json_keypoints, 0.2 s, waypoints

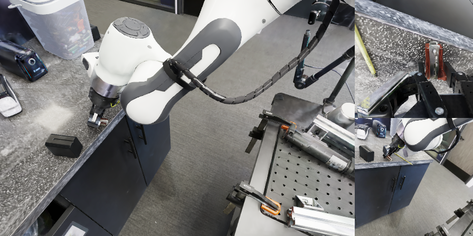R 814 159 25, 43 22 -88, -43 90 1, 29. Camera 400 382 535, 30 -54 -79, -87 -49 0
{"arm": {"points": [762.4, 133.3, 130.0, 824.2, 137.2, 24.4, 803.2, 181.4, 25.1]}}

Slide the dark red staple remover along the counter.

{"arm": {"points": [770.8, 133.8, 130.4, 829.2, 151.7, 26.6, 820.0, 169.9, 26.5]}}
